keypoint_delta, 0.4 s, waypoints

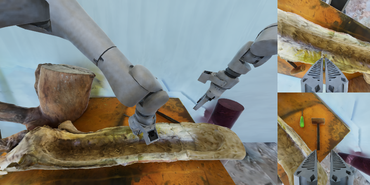R 364 375 499, -17 94 30, 66 -12 74, 59. L -3 451 357, -12 93 35, -92 4 -40, 6. Base. Camera 581, 0 50 87, 100 -1 0

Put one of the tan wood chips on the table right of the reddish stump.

R500500500497501497503500503 L473451501507505482499507479 B500500500
